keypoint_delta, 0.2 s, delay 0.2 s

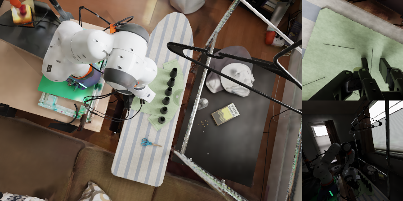R -62 1278 233, -1 100 1, -16 -1 99, 21. Camera 1425, 0 99 16, 100 0 0

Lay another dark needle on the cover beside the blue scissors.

R500501500497499521504499480
